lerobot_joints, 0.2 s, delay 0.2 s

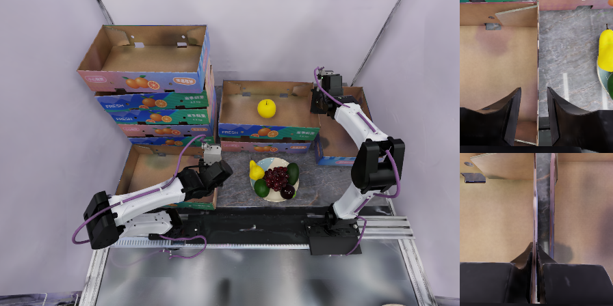R joints 4 98 80 -25 6 6, 461 -282 184, 73 -4 -68, -7 -100 -2, 3. L joints -60 60 39 -38 -38 -43, 190 144 129, 73 -5 -68, -9 -100 -2, 36. Camera -180 47 955, 49 3 -87, -1 -100 -5
{"right_j1.pos": 3.9, "right_j2.pos": 98.2, "right_j3.pos": 80.1, "right_j4.pos": -25.5, "right_j5.pos": 6.1, "right_j6.pos": 6.1, "right_grip.pos": 4, "left_j1.pos": -60.0, "left_j2.pos": 60.4, "left_j3.pos": 39.5, "left_j4.pos": -38.0, "left_j5.pos": -37.8, "left_j6.pos": -43.4, "left_grip.pos": 43}

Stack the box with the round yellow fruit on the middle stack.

{"right_j1.pos": 5.0, "right_j2.pos": 98.7, "right_j3.pos": 77.9, "right_j4.pos": -22.2, "right_j5.pos": 7.0, "right_j6.pos": 6.0, "right_grip.pos": 0, "left_j1.pos": -60.2, "left_j2.pos": 60.2, "left_j3.pos": 39.8, "left_j4.pos": -38.0, "left_j5.pos": -37.8, "left_j6.pos": -43.5, "left_grip.pos": 43}
